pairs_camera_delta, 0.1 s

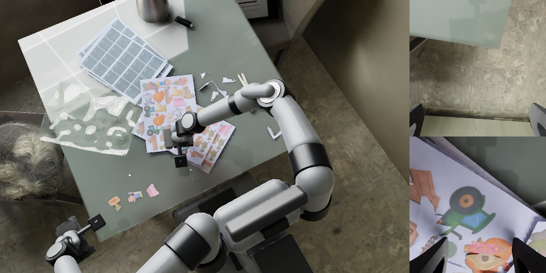R -92 22 1404, 1 24 97, -99 12 -2, 52. L -405 338 1238, 0 24 97, 59 79 -19, 87. Camera 1391, 0 -24 -97

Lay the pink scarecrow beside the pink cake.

R: position x=-2 y=-2 z=-2 rotation rx=+0.5 ry=-0.6 rz=-0.1 grip=+1 | L: grip=+1
